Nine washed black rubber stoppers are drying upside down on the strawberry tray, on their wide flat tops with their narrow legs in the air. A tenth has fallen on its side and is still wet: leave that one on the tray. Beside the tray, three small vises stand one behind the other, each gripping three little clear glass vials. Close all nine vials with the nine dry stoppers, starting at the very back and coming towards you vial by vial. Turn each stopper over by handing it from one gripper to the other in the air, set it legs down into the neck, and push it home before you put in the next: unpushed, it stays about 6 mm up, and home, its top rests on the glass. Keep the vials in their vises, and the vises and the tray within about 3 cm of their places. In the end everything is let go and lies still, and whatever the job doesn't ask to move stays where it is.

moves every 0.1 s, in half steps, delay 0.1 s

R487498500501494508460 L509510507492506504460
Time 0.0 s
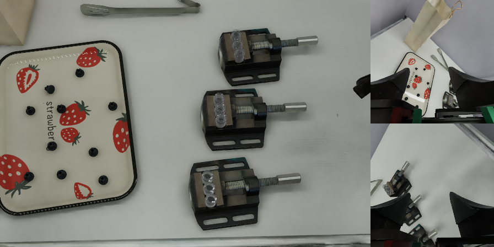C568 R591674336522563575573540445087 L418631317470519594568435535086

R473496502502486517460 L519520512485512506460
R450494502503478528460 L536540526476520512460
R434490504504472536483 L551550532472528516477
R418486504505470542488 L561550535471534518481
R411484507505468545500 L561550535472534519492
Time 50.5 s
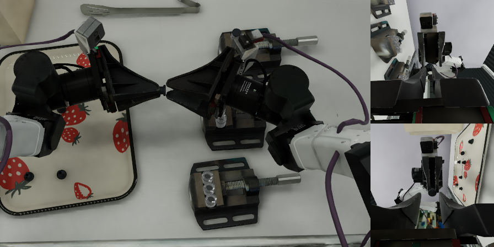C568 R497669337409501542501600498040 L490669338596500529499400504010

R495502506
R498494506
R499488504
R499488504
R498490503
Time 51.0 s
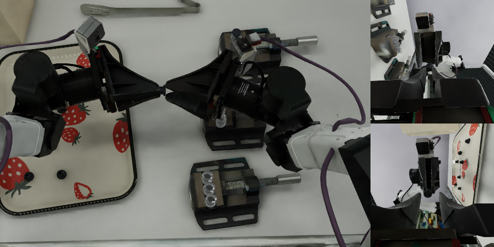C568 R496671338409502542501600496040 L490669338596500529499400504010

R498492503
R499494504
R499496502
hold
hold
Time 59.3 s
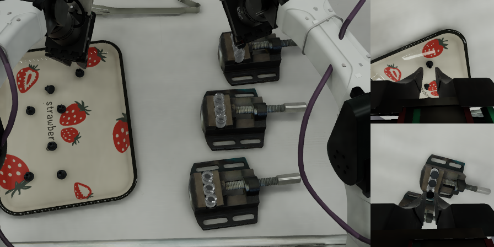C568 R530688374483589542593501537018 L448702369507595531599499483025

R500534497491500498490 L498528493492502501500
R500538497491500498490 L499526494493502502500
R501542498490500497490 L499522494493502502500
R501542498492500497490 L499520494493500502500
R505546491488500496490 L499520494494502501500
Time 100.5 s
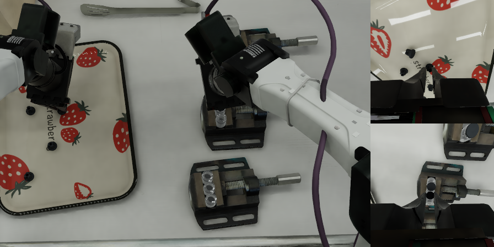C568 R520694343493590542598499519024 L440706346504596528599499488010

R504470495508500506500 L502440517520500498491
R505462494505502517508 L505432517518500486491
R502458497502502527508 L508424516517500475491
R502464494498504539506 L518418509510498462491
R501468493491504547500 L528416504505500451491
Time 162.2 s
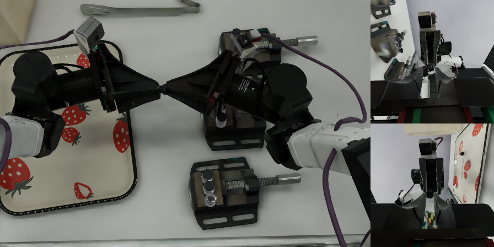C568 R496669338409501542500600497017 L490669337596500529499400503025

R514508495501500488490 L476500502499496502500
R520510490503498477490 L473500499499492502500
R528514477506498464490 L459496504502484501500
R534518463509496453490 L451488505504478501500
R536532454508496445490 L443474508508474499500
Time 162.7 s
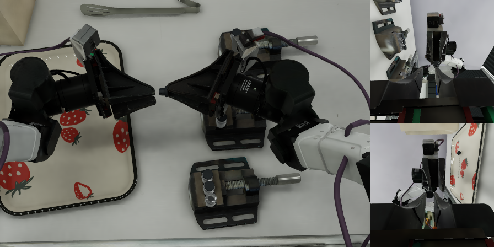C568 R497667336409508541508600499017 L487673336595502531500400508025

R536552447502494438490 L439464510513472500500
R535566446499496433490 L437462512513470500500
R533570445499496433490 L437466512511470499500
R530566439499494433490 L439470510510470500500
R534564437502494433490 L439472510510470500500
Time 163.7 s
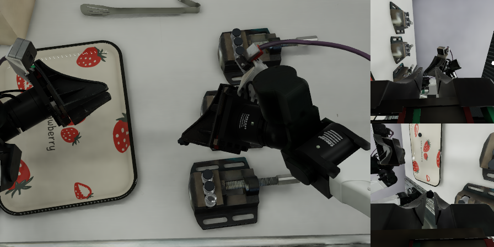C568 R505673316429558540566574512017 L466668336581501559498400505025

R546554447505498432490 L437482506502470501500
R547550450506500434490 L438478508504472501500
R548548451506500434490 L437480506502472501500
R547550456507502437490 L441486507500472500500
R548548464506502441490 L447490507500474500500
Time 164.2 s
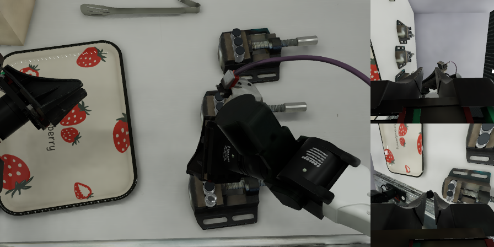C568 R507678305450576541586547518017 L456666336571500571498400503025

R545546475503504447490 L454490504500478500500
R541542486502506458490 L466492504500484500500
R536538490501506463490 L471490505500484500500
R532534492502504466490 L473490505500486500500
R526532490502504466490 L471490505500484500500
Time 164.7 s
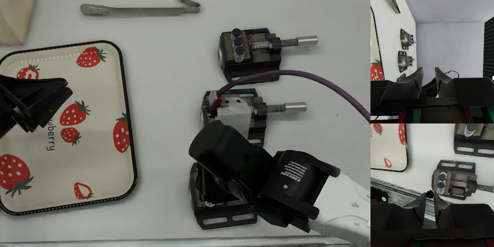C568 R511682300467584544594526521017 L450666336564500577497400503025

R526532490502504466490 L468490505500484500500
R526528493501506470490 L472492503500486500500
R527528495501506470490 L473492502500486500500
R525530497501506470490 L475490503500486500500
R524526498500506474490 L478490503502486501500
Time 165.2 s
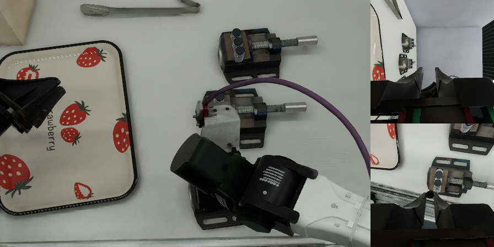C568 R511685298477586545596513523017 L447665336560500580497400503025

R523524500499506479490 L482490504502490501500
R524518501500506484490 L485494503502492501500
R520514500500506487490 L485496503499492502500
R519514502499504489490 L485496503499492502500
R517514501499504489490 L486494505499492502500
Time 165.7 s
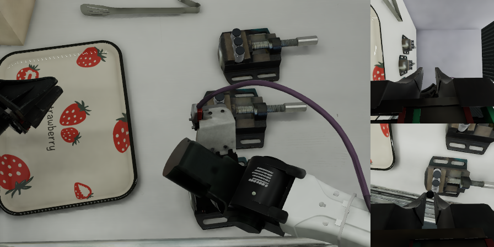C568 R512686298482587546597508523017 L446665336558500582497400503025

R516512500499504489490 L488494503502494501500
R513510500499504492490 L493496502
R507504501
hold
hold
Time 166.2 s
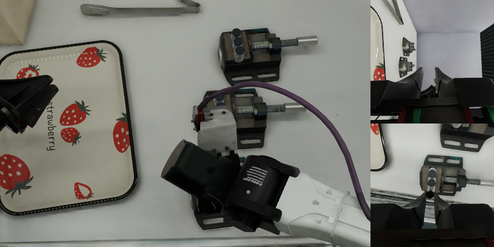C568 R514688297488588546598503521017 L444664336555501583497400503025

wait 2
R500504497498500499490
R501508496497500498490
R501512496
R501516496497498495490
R501516496497498495490
R501516496497498495490
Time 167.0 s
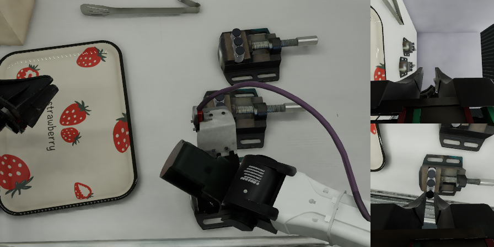C568 R514689297489589545598501520017 L444664336555501583497400503025

R500516497497498495490
R500516497
R500518497497498495490
R498520496497498495490
R498524499495498493490
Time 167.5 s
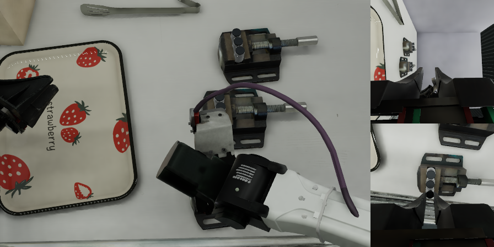C568 R515692297492590544598499520017 L444664336555501583497400503025

R498528499496500492490
R509532492495500491490
R520536488493500489490
R528540481491498488490
R534546479488498486490
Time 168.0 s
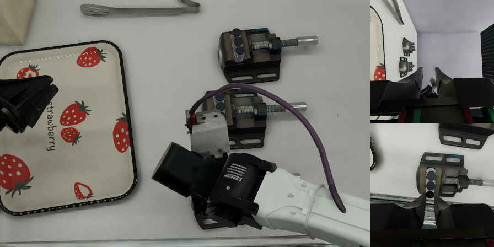C568 R514694297495590543598496520017 L444664336555501583497400503025

R540550475487498485490
R541552474488498483490
R545556472486498482490
R549560470485498480490
R553562468484498478490
R558566464483498476490
R558568464481498475490
R558568464481498475490
R557566466481498475490
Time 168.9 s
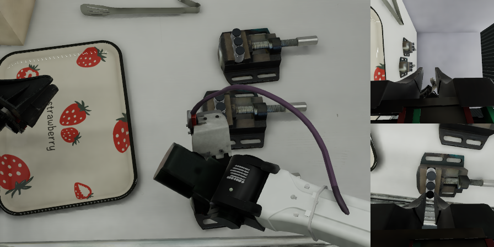C568 R514694297494590543598497520017 L444664336555501583497400503025

R557566466481498475490
R557566466481498475490
R556566465481498475490
R556566465481498475490
R557566466481498475490
R557566466481498475490
R541550474488498483490
R526532483492498491490
R515516491496498499490
R502500497501498506490
R502500497
R504502495
R504502495499498504517
R504502495499498504517
R504502495499498504515
R504502495
R505504497
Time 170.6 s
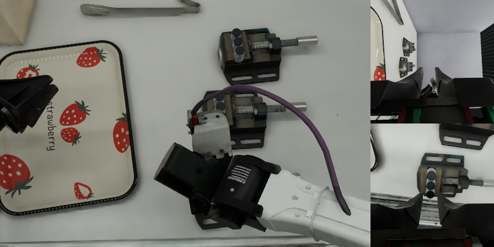C568 R514693297492590544598498520033 L444664336555501583497400503025

R507508495
R502508497
R500490497501498506500
R497470500504498511500
R503450502505498509500
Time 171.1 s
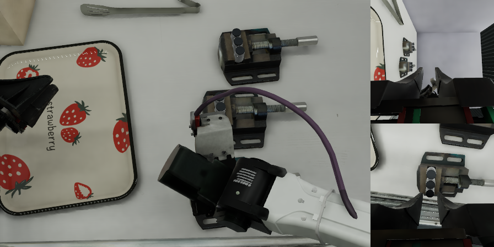C568 R515693297490589544598500521033 L444664336555501583497400503025

R509436505505500507500
R534422512
R558404520
R577398525
R588404523
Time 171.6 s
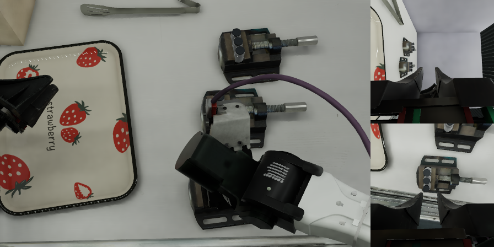C568 R519681299486587547598505519033 L444664336555501583497400503025

R577432512497494495500
R560454504495490491500
R531476496493490492500
R512484494495490493500
R501484496497492498500
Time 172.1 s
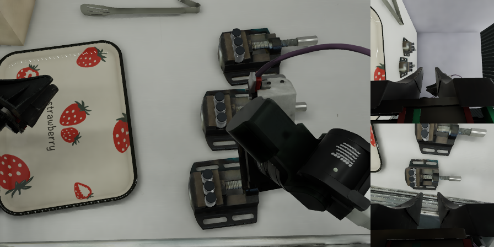C568 R532672303487588547598505518033 L444664336555501583497400503025

R498484499
R496482502
R496482502
R496484502
R499494502
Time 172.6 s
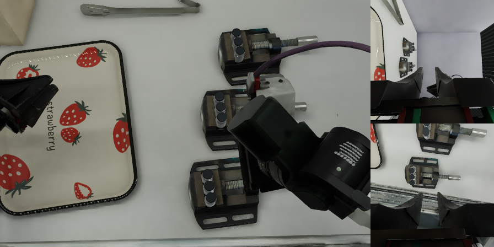C568 R531670302486588546598504521033 L444664336555501583497400503025

hold
hold
hold
hold
hold
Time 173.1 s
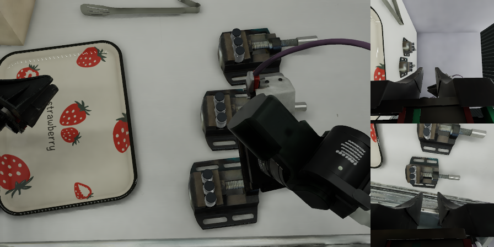C568 R532670302486588545598504522033 L444664336555501583497400503025

hold
hold
hold
hold
hold
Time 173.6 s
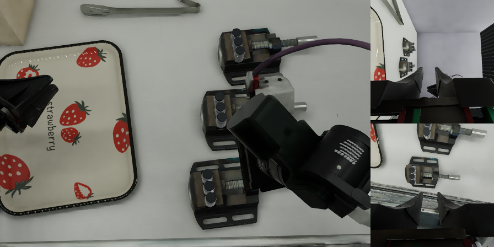C568 R532670302486588545598504522033 L444664336555501583497400503025

hold
hold
hold
hold
hold
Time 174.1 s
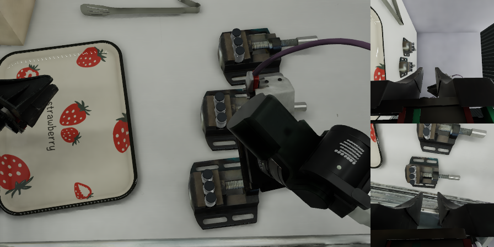C568 R532670302486588545598504522033 L444664336555501583497400503025

hold
hold
hold
hold
hold
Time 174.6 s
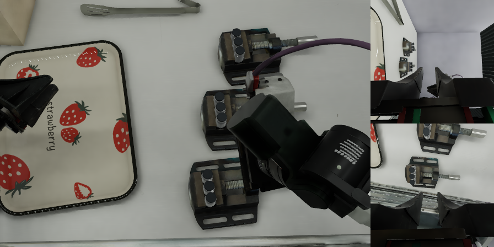C568 R532670302486588545598504522033 L444664336555501583497400503025

done
